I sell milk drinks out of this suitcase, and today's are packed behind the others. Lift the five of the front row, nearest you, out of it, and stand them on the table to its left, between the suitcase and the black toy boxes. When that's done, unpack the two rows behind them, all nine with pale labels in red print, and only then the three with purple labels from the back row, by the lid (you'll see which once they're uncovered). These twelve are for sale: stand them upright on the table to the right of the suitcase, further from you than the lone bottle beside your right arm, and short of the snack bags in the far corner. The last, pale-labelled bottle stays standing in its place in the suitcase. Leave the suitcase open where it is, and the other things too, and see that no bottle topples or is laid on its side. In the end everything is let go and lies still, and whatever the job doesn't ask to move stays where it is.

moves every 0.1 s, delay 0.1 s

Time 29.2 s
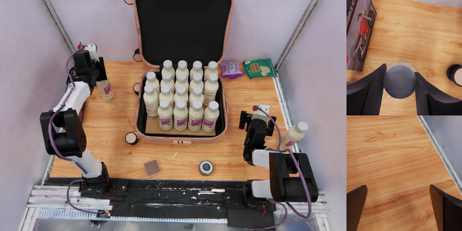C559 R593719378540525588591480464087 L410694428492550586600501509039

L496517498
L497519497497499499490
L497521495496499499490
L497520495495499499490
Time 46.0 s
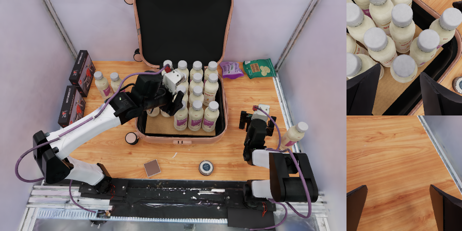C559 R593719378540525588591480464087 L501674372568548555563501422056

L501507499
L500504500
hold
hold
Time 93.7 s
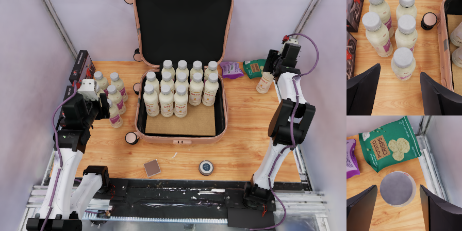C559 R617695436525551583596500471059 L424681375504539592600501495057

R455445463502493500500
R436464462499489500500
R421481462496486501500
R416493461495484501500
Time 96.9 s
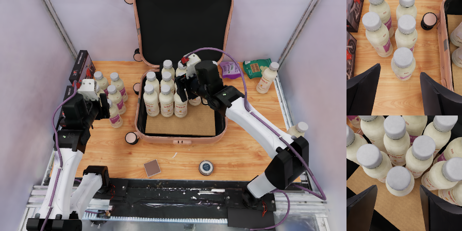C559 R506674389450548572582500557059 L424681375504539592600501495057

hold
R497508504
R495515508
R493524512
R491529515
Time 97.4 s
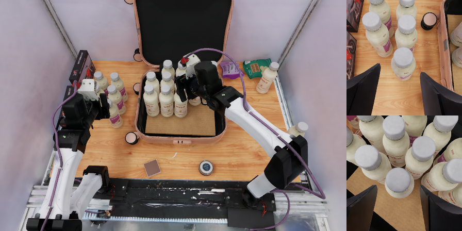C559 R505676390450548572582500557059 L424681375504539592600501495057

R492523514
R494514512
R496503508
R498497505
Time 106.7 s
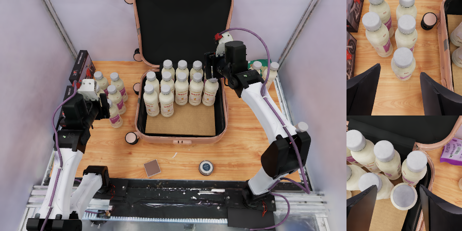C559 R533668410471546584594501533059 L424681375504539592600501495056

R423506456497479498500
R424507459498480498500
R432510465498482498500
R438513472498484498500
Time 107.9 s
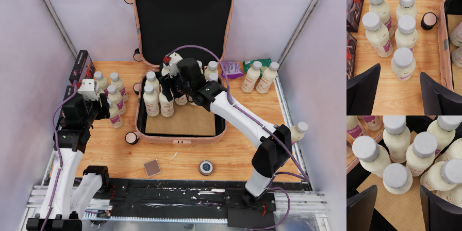C559 R491675391444550566577501564059 L424681375504539592600501495056

R497493500
R497494500
R498496500
hold
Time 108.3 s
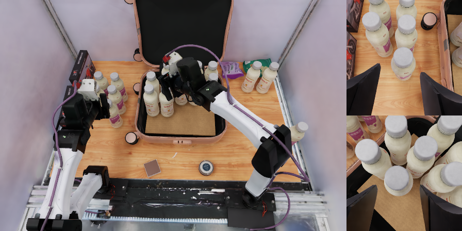C559 R490674391443549566576500565059 L424681375504539592600501495056

hold
hold
R498508503
R495516507
R492525511
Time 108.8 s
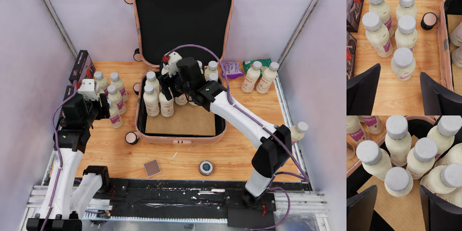C559 R490673391443548567576500565059 L424681375504539592600501495056

R490536513
R492540511497501498500
R494539508496501498500
R498528504497501498500
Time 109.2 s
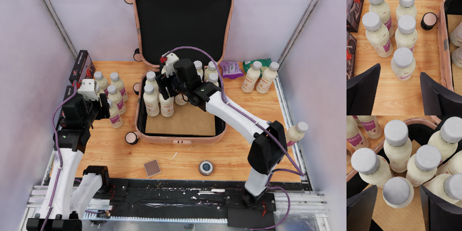C559 R487678395443546568576500565059 L424681375504539592600501495056

R500519502
R501516499
R502517498497500499500
R502518498497500498500
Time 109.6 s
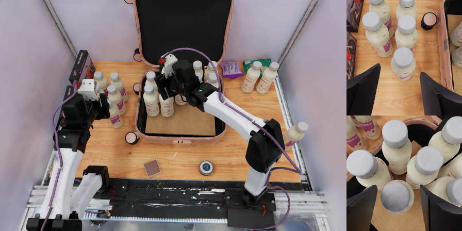C559 R486679396443545568576500565059 L424681375504539592600501495056

R502518497496500498500
R502516497496500498500
R501511498
R501508499
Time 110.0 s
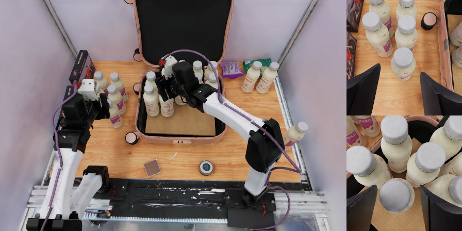C559 R486682396443547567576500565059 L424681375504539592600501495056

R501506499
R501503499
hold
hold
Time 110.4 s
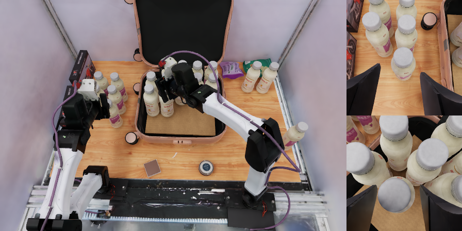C559 R486684396444548567576500565059 L424681375504539592600501495056

hold
R500500499500500500466
R500500499500500500466
R501500499500500500476
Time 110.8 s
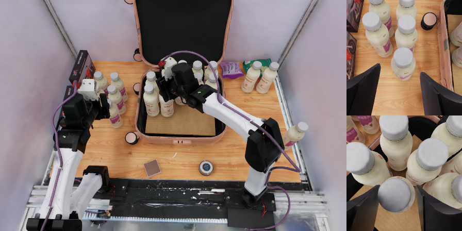C559 R486684396443548567576500565045 L424681375504539592600501495056

R502500500500500500485
R501500500500500500485
R501500499500500500485
R499477501503500503490
R498454503507501506490
R500425502509501508490
R501396501511501510490
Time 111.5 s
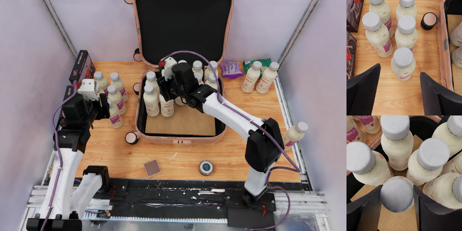C559 R486684395443549566576500565040 L424681375504539592600501495056

R508377501515502512490
R512365501519502515490
R529383494517505514490
R547403486514507510490
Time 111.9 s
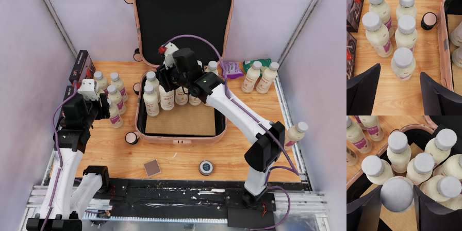C559 R488664394443547567576500565040 L424681375504539592600501495056

R570419480512511509490
R585422477513513509490
R594425481515517509490
R596431488516520509490
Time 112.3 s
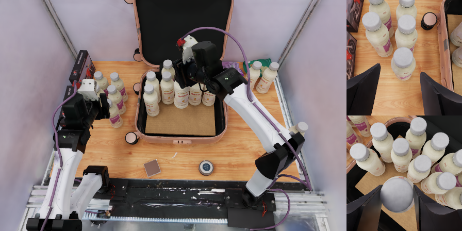C559 R507656390450549572582501557040 L424681375504539592600501495056

R592442500516522508490
R589454510515523506490
R585461523515524505490
R581462532515524504490
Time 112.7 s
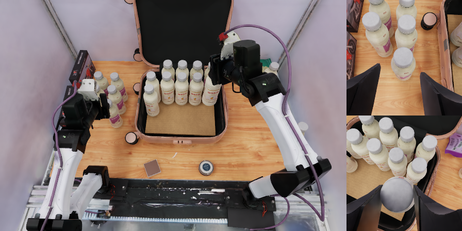C559 R537650389469547583594500535040 L424681375504539592600501495056

R573461544517522503490
R566460556518519502490
R554466571519516502490
R547465581522513501490
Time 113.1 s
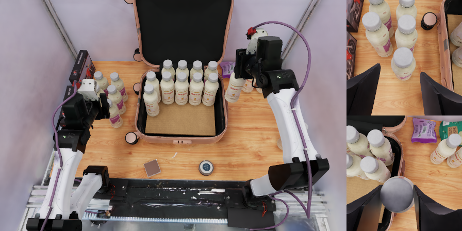C559 R562656400491552585599500511040 L424681375504539592600501495056

R535466584525509501490
R527466584527506500490
R517471582529504500490
R510476580529502500490
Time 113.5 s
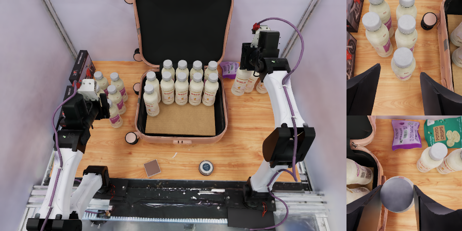C559 R574671421500555583600500500040 L424681375504539592600501495056

R507479570529501499490
R507481562528501499490
R507479549527501499490
R507477539526501499490
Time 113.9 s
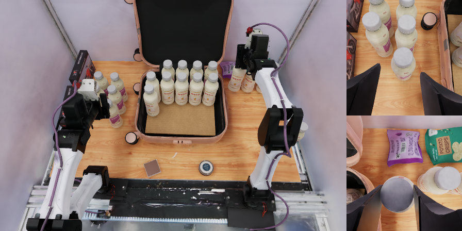C559 R575687436501553585600500499040 L424681375504539592600501495056

R506468531525501500490
R505460527524501500490
R505477520515501500490
R504499513505501500490
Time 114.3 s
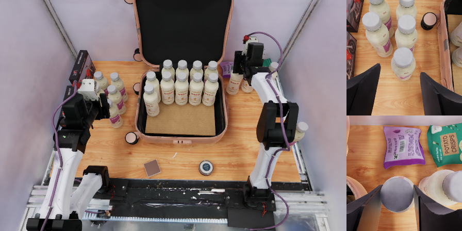C559 R576697439501552586600500499040 L424681375504539592600501495056

R504499511504500500490
R504498510504500500490
R504497508503500500490
R504498507
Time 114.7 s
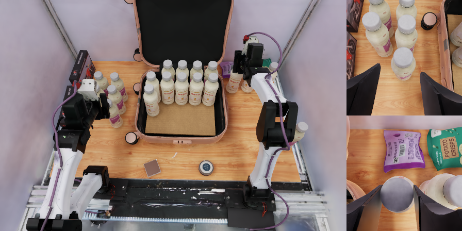C559 R576697440501550587600500498040 L424681375504539592600501495056

R505498507
R505498507
R504498506
R503498505
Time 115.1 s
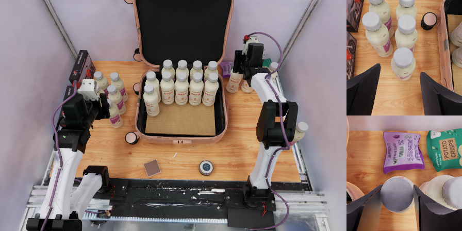C559 R576697441501549587600500498040 L424681375504539592600501495056

R501498503
R500498502
R500498501
R500498500
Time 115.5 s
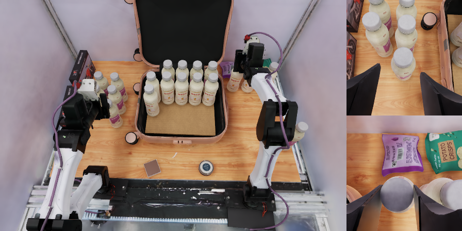C559 R577697442502548588600500498040 L424681375504539592600501495056

R500498500
R500498499
R500498499
R499498499
R499498499
R500498499
R500498499
R500498499
R500498499
R500498499
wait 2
R500498499
R500498500500500500519
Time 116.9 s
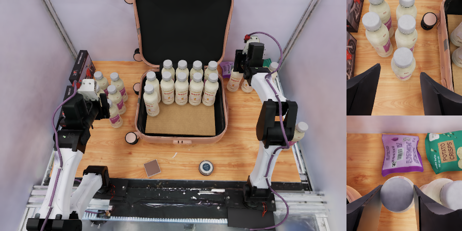C559 R577697442502548588600500498040 L424681375504539592600501495056

R500498499500500500519
R500498500500500500517
R499498500
R499497501
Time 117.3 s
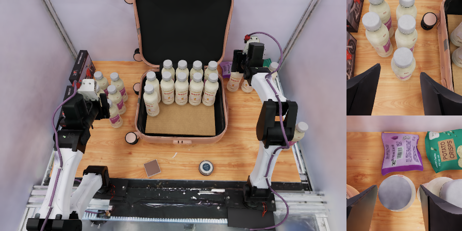C559 R577697442502549587600500498058 L424681375504539592600501495056

R499497501
R499497501
R499484492
R499470482
R496453473
R493438466
R472433463503495500500
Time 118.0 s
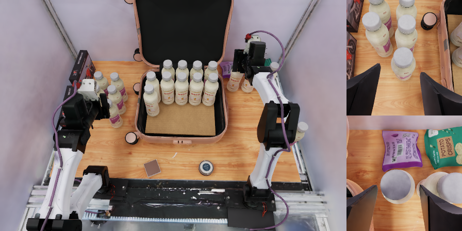C559 R577692438502550587600500498058 L424681375504539592600501495056

R454438463502491500500
R431453462499485500500
R418468461497482500500
R416481459496481499500
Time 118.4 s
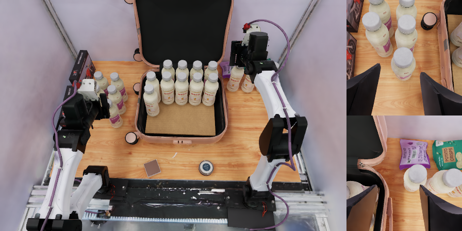C559 R563672429493545589600500507058 L424681375504539592600501495056

R417487458496481499500
R418489459497481499500
R418489459498480499500
R419490460499480499500
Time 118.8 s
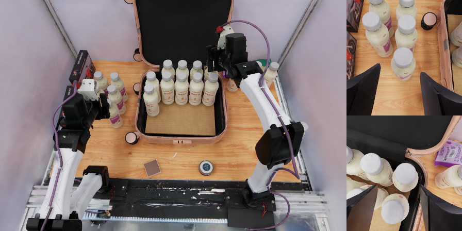C559 R536668418474548584596501529058 L424681375504539592600501495056

R419492460500480499500
R419495461500480500500
R419499462500481500500
R419507465500481499500
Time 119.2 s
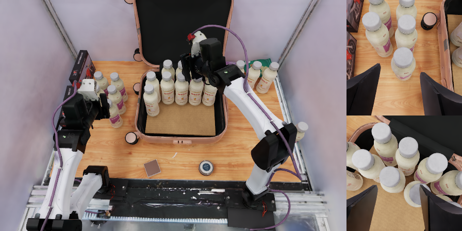C559 R509665406456548576587501550058 L424681375504539592600501495056

R418516468499482498500
R425527474498484498500
R432529479498487498500
R451525488499491499500
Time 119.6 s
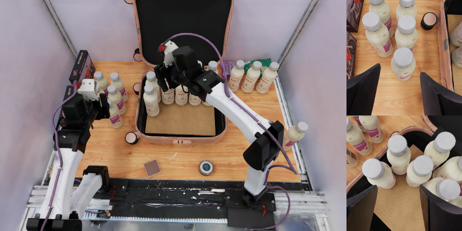C559 R484668394442549565575501566058 L424681375504539592600501495056

R462516496501494500500
R477507501502497501500
R485502503503498502500
R490500502503499502500
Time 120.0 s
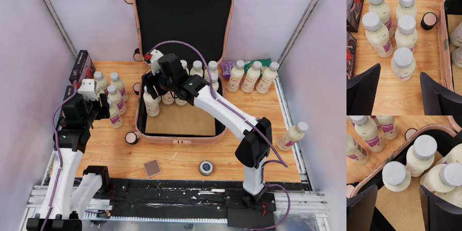C559 R475673391439551561571501571058 L424681375504539592600501495056

R491501502
R492502501
R493504500
R494505500
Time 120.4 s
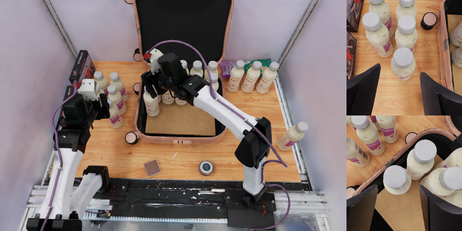C559 R474672392438548561571501571058 L424681375504539592600501495056

R496507500
R499509500
R500510501
R501510501498500498500
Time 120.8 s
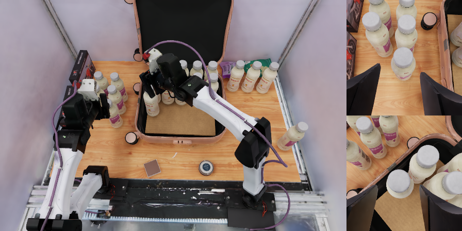C559 R472671392436546562570501572058 L424681375504539592600501495056

R501507501
R502503500
R502500499
R502500499
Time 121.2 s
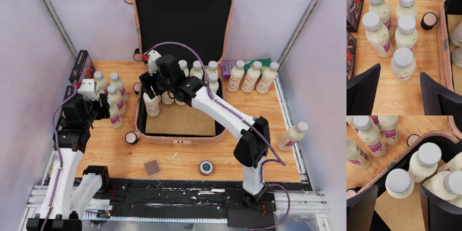C559 R472673392437548561570501572058 L424681375504539592600501495056

R502500499
R502500499
R502500499
R502500499
R502500499
R502500499
R501499499
hold
R501498499
R500498499
R500497500
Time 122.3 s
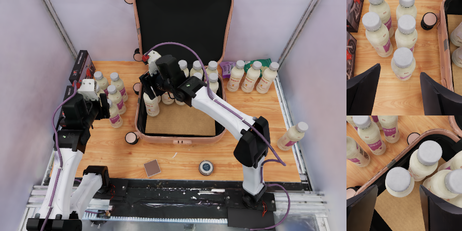C559 R472674392437549561570501572058 L424681375504539592600501495056

R500497499
R497505503
R494513506
R490521510
R487527515
R485525516
R486524515
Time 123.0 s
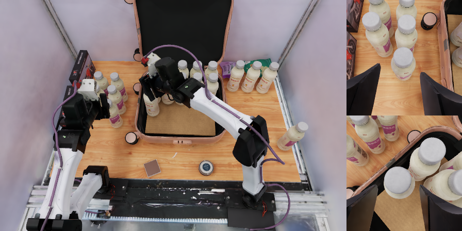C559 R471679393438550560570501572058 L424681375504539592600501495056

R489515511
R492506509503501502500
R494501508503501502500
R494501507
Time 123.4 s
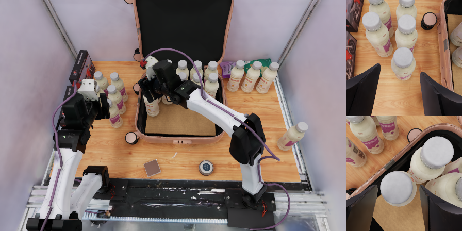C559 R470683394438550560570501572058 L424681375504539592600501495056

R495502506
R495503506
R496503506
R498504505
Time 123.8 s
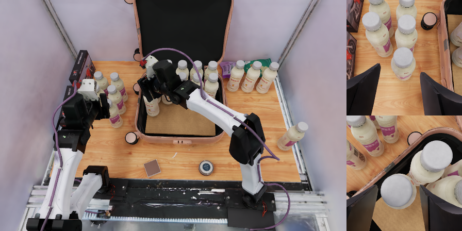C559 R469683395437549561570501572058 L424681375504539592600501495056

R499503503
hold
hold
hold
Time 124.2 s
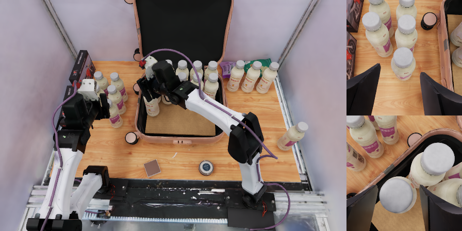C559 R468684396437548561570500571058 L424681375504539592600501495056

hold
hold
R501500499500500500466
R500500499500500500466
R500500499500500500476
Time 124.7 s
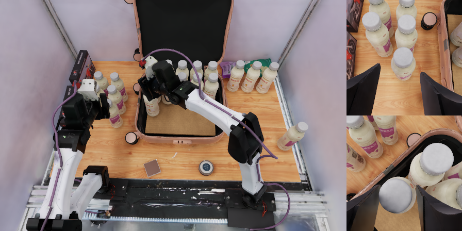C559 R468684396438548561570500571044 L424681375504539592600501495056

R501499499500500500485
R501500499500500500485
R501500499500500500485
R499476500503500503490
R498452501506500506490
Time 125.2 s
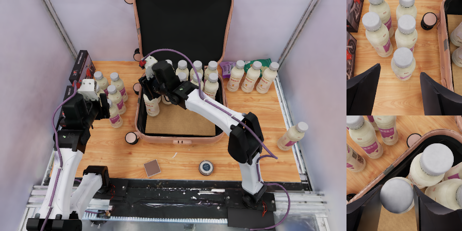C559 R468684396437548562570500571040 L424681375504539592600501495056

R499424500508500508490
R501396499510500511490
R506377499514501514490
R512368497516501517490
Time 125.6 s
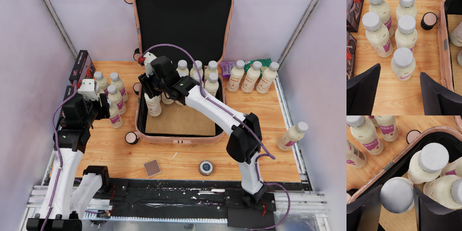C559 R469677396439551560570500571040 L424681375504539592600501495056

R530387491514503514490
R545409486511505511490
R568429484508508508490
R585431481509511508490
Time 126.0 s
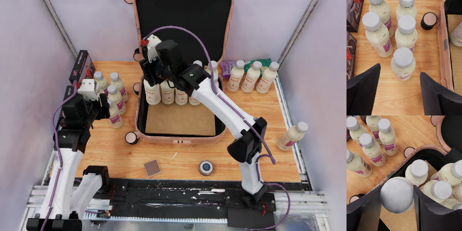C559 R474659395438545564572500570040 L424681375504539592600501495056

R595428481511513510490
R595426482514515512490
R592430488516516512490
R588440493516517510490
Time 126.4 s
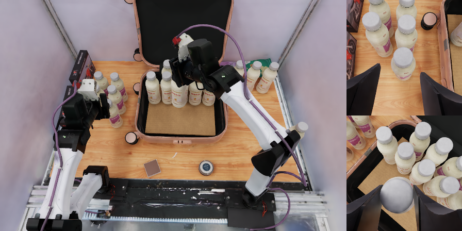C559 R503654390449549571581500558040 L424681375504539592600501495056

R586451499515519509490
R585458502514520507490
R585461508514522506490
R584458512516523506490
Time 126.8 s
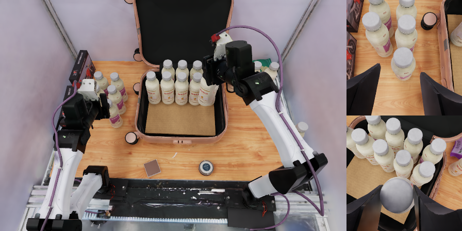C559 R532652390466547581592500539040 L424681375504539592600501495056

R582458519517523505490
R580460524518523504490
R577464531519521503490
R574468536520520502490
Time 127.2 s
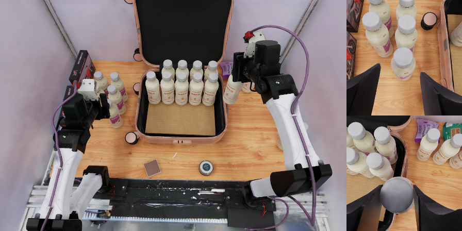C559 R560655395489549587599500512040 L424681375504539592600501495056

R572477541520518501490
R569485545520517500490
R567492547519515499490
R566493548520514498490
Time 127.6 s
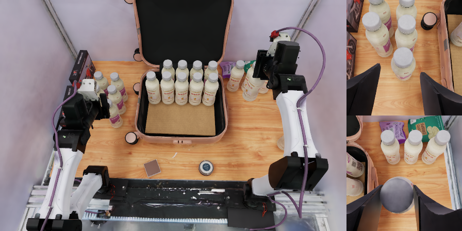C559 R585663403510548587599499489040 L424681375504539592600501495056

R564491548521512497490
R563490548522511496490
R556490544522509495490
R549489542522507495490
